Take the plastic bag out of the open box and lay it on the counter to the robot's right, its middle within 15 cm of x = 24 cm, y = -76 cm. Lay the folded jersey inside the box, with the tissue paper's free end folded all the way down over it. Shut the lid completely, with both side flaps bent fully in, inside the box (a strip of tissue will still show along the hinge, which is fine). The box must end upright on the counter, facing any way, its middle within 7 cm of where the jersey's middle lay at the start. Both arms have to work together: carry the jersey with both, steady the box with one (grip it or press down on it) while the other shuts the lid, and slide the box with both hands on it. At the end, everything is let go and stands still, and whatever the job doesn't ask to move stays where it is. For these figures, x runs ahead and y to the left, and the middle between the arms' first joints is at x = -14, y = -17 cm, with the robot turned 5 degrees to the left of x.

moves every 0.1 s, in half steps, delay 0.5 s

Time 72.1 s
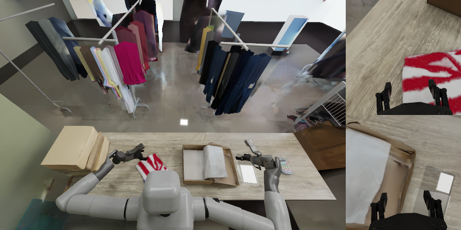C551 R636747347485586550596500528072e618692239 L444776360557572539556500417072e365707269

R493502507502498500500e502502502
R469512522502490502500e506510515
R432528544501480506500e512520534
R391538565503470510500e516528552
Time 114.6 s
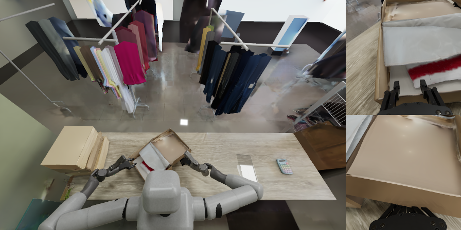C551 R518785358431551551560502580000e619712281 L423778346568549555563500422041e367699245

R479430491501478494500 L492508499
R470430484500476496500 L492508499
R479454491502486498500 L492508499
R471462488502486498500 L492508499
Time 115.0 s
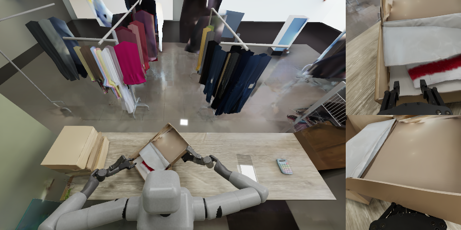C551 R518771358423551538545502589000e620707278 L423778347568549555563500422041e367699245

R457462474500482496500 L492508499
R447450471501478494500 L492508499
R466468482500486496500 L492508499
R462476483502488498500 L492508499
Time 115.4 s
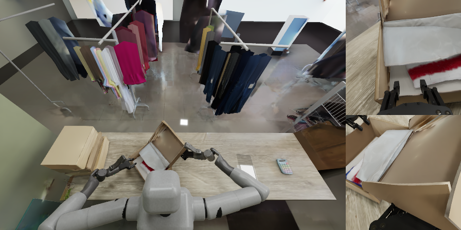C551 R514759356420553527532501595000e619705280 L423778347568549555563500422041e367699245

R449482473500486496500 L492508499
R434476465501484494500 L492508499
R456482480502490496500 L492508499
R456492478502494496500 L492508499
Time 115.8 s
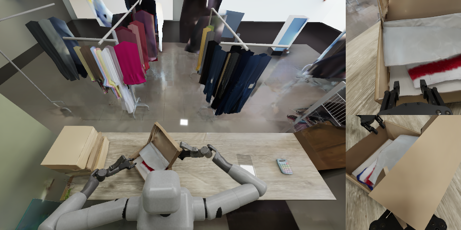C551 R506752351419556517520501598000e617704286 L423778347568549555563500422041e367699245

R447502473501498494500 L492508499
R432500461500494496500 L492508499
R457500476 L492508499
R458510479500498496500 L492508499
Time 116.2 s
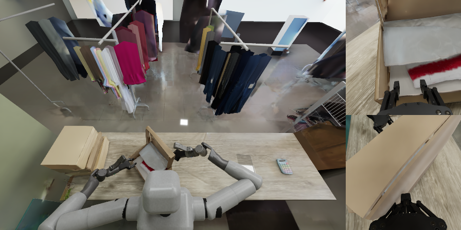C551 R496749345420559509511501599000e614704293 L423778347568549555563500422041e367699245

R449522475499500494500 L492508499
R436526462499496494500 L492508499
R442532464499498494500 L492508499
R446538463499498492500 L492508499
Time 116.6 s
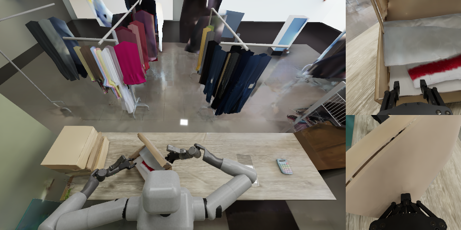C551 R486749340421561507509500600000e610704301 L423778347568549555563500422041e367699245

R458536468499498494500 L492508499
R457538470499498494500 L492508499
R453544470499500492500e446514542 L492508499
R467530478499500494500e462506529 L492508499
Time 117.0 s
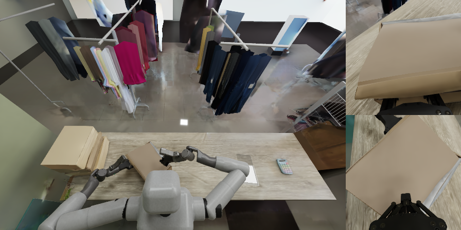C551 R475754335424565508510500599000e603706309 L423778347568549555563500422041e367699245

R487518490 L494486499
R496516501 L496464501
R498518500 L474462485
R498516498 L455470472
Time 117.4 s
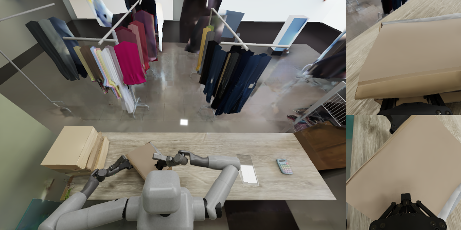C551 R465762329428569508510500599000e595709317 L423778347568549555563500422041e367698244

R498514500 L447482469
R498510500 L464490481
R500522502 L481488492501502504500
R500532502 L490484497499506506500
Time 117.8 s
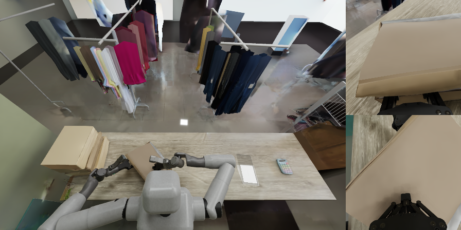C551 R463765328429570507510500600000e591711320 L421774344568551553563499422041e368697241

R500534500 L492482501499506506500e500490504
R502534498 L497478506502506502500e499490506
R500524498 L498486502500506504500
R500518498 L496490501
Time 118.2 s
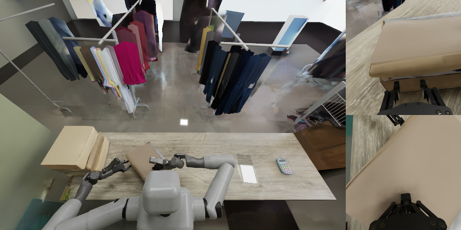C551 R463767328428569508510499600000e590712320 L414772339567552553562499422041e370694235

R500516500 L498490504502504502500
R500514502 L496492501500504502500
R500514500 L496492503
R500514500 L496490503500502504500
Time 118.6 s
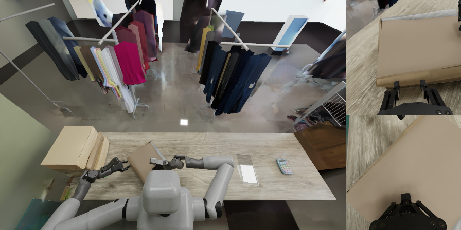C551 R463773328429570507510500600000e590714320 L413770338568555549559499419041e370693235

R500512500 L498492504
R502508500 L497492506
R504508499 L500496504
R504508499 L500496504
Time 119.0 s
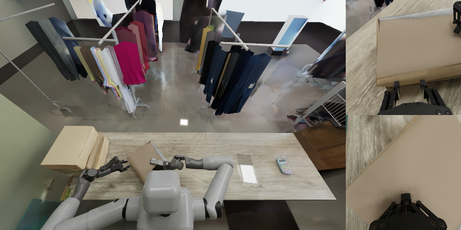C551 R463775328429570507510500599000e590715320 L413769338568556547557499418041e370693235

R502508498 L498496504
R502508498 L498496504
R504508499 L500496504
R504508499
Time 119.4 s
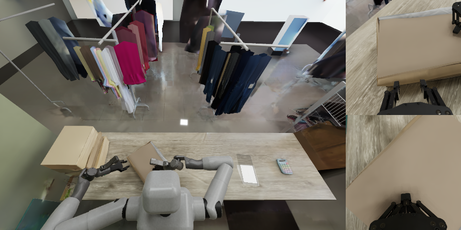C551 R462776328428569508510499600000e590716320 L412768338568557546557499418041e370693235

R504508499
R502508498
R502508498
R504508499
R504508499
R504508499
R512478501498500500530 L498486498500504502513
R518450504498500500530 L496472498498506504513
R517436508502500500523 L496470500497506506509
R513436510504500500535 L496474500497506506516
R513444508502500500531 L496476498498504504514
R511452509502500502520 L496480500500504502509
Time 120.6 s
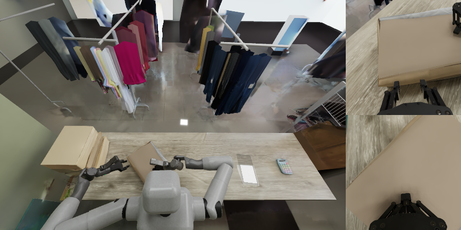C551 R463775327428570506510501600007e590714319 L413767338568557545555500417044e370693235

R509460507 L498484500500502502500
R507468505 L498488500498502502500
R503478504 L498492498
R503482504502500500513 L498494500500500502507
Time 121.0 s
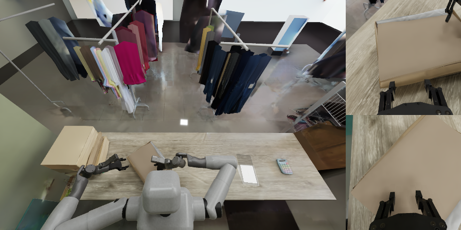C551 R467764328429570506510501600056e594710318 L412762338568561541552500414064e371693235

R504482502502500500513 L500494498498500502507
R504482502502500500508 L500494498498502502505
R504484502 L498494500
R504484502 L498496500
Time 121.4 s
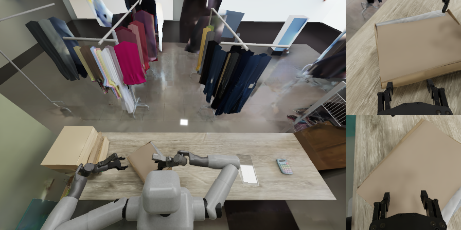C551 R468758329428569506510501600060e596707317 L411759337568561540550500414066e371693234

R504484502 L500496500
R502486502 L500496498
R502490502
R502494502
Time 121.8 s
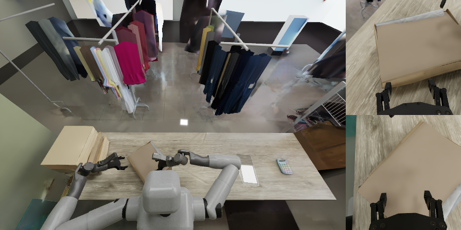C551 R469756329429570506510501600072e596705316 L411758337568563539550500413071e371693234

R500496502
R500496502
R500496502
R500496502
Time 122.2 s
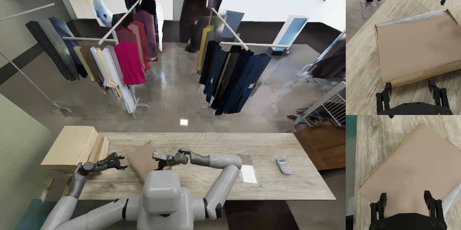C551 R469754330429570506510501600072e596704316 L411757337568563539549500413071e371693234

hold
hold
hold
hold
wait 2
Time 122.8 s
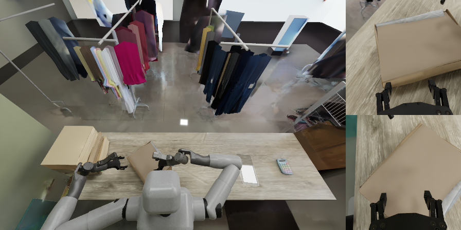C551 R469753330428570507510500600072e597704316 L411757337568563539549500413071e371693234

hold
hold
hold
hold
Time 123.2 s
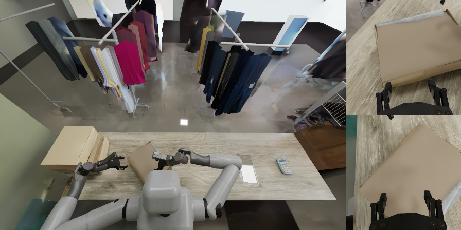C551 R469753330428570507510500600072e597704316 L411757337568563538549500413071e371693234

hold
hold
hold
hold
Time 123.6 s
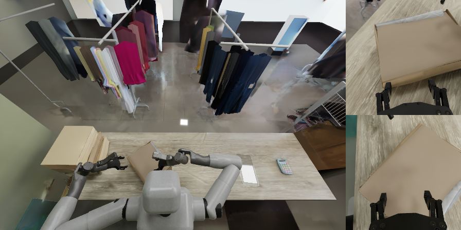C551 R469753330428570507510500600072e597704316 L411757337568563538549500413071e371693234

done
